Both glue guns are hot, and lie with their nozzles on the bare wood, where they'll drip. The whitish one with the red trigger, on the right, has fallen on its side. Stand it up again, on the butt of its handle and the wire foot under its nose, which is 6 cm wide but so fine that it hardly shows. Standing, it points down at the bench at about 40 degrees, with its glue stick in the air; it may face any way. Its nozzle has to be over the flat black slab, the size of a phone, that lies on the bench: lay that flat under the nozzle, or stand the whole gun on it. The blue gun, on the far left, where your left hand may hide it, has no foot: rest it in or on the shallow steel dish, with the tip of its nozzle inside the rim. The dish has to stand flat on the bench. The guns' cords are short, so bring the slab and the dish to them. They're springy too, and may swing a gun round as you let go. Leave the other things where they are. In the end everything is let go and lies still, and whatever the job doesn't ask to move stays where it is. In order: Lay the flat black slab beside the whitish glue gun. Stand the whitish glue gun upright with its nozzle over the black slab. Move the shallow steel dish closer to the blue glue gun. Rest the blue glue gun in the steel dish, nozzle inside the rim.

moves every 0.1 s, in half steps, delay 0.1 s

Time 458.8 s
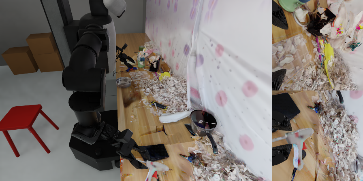C538 R517672325574562474456516412032e459556338 L500665562581558489485502401092e375597534

R492460534547500517490
R499462526545500515490e507400516
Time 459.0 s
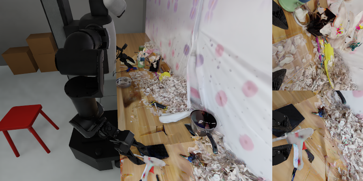C538 R515669330569571487454529416032e460542339 L500665562581558489485502401092e375597534

R501466522541498514490e509422519
R499474518539496514490
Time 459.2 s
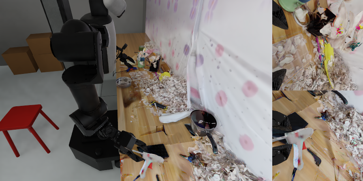C538 R514666333565576499452540422032e460533340 L500665562581558489485502401092e375597534

R497480510537498514490
R502480504537500514490
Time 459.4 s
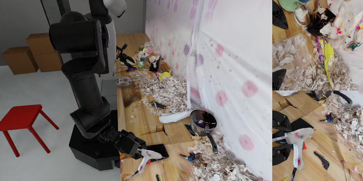C538 R512664336559580512450548429032e460528342 L500665562581558489485502401092e375597534

R504482504537500514490
R504486502537498514490
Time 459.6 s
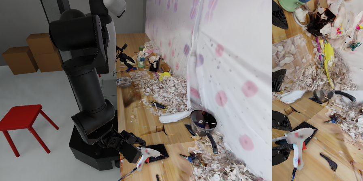C538 R511663338555580524446555436032e461528342 L500665562581558489485502401092e375597534

R500492504537498514490
R500496502537498514490
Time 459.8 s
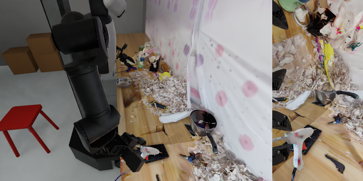C538 R511662339550579536443561445032e462530341 L500665562581558489485502401092e375597534

R500498500535498514490
R502500498533500514490
